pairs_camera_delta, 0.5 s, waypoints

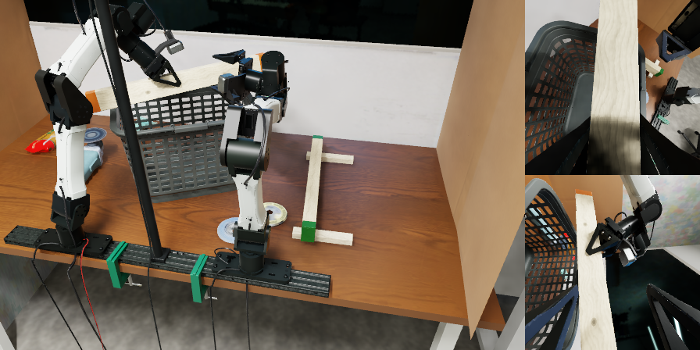R -124 -277 1178, -92 -29 26, 10 -82 -56, 86. L -249 -264 1236, 65 57 51, 36 36 -86, 39. Camera 853, 1 -83 -56

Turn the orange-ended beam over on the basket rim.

R: position x=-2 y=-13 z=+6 rotation rx=+2.1 ry=+0.9 rz=+0.7 grip=-1 | L: position x=+19 y=-18 z=-23 rotation rx=-32.9 ry=-1.7 rz=-29.1 grip=-39
